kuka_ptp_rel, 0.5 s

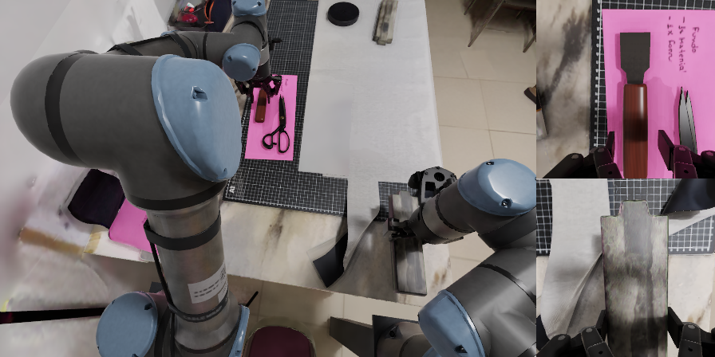R joints -51 -54 -148 -69 90 39, 249 -250 94, -1 0 -100, 0 -100 0, 65. L joints -89 -123 -89 -59 90 -2, 663 155 45, -1 0 -100, 4 -100 0, 51. Camera 77 6 742, 40 11 -91, 14 -99 -6

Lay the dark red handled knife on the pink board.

R: GRIP(25.2)
L: PTP_REL {A1 0.51, A2 3.93, A3 0.94, A4 -5.02, A5 -0.02, A6 0.52}
L: GRIP(87.3)
